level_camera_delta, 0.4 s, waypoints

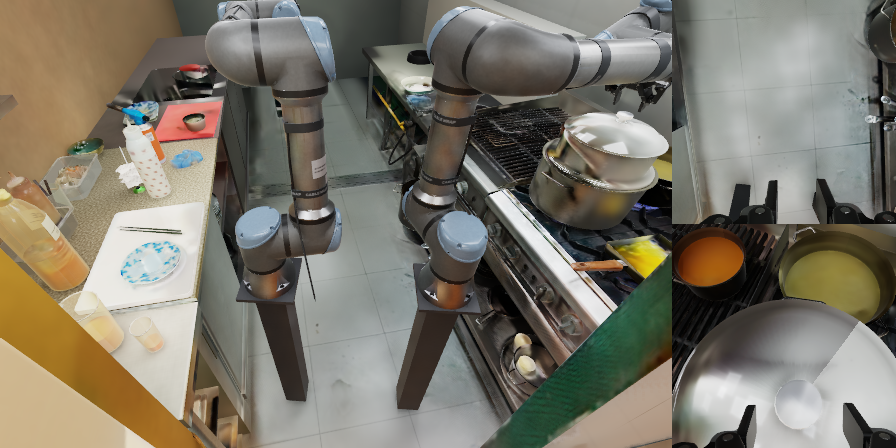R 816 422 922, 41 88 25, 55 -3 -83, 62. L -128 490 1196, 11 99 1, 99 -11 10, 29. Camera 800, -1 69 73, 100 2 0

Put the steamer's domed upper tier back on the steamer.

R492478495500500500500 L500500500500500500501
